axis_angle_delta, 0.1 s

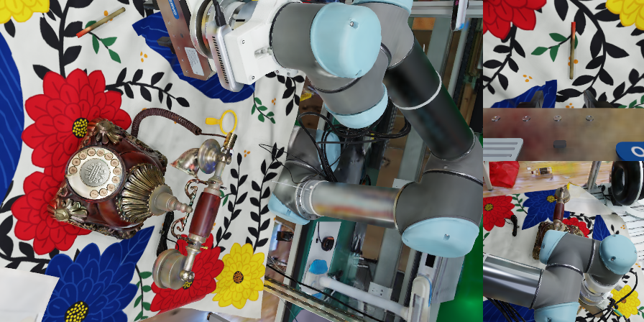R 601 -181 96, -10 -8 -99, 64 -77 0, 53. Camera 1075 -57 649, -81 10 -58, -59 -17 79

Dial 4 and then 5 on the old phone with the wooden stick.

position: 0.0 0.0 0.2; rotation: 0.88 0.43 0.19 0.3; gripper: 5.4
